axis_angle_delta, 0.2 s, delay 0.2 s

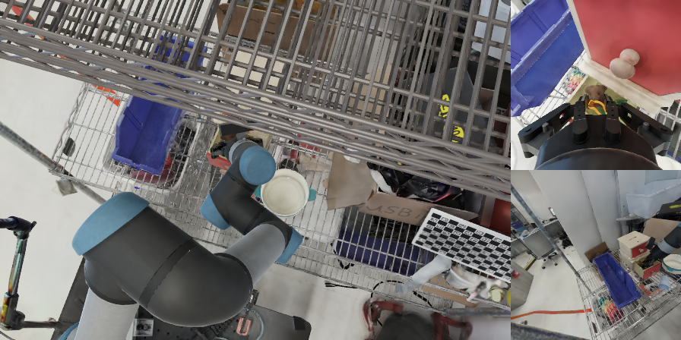R 626 51 83, 36 38 -85, 54 -83 -14, 34. Camera 241 -146 1362, 25 9 -96, 32 -95 0

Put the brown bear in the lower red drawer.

position: 0.2 -0.1 0.0; rotation: -0.63 -0.76 -0.14 0.2; gripper: 0.5
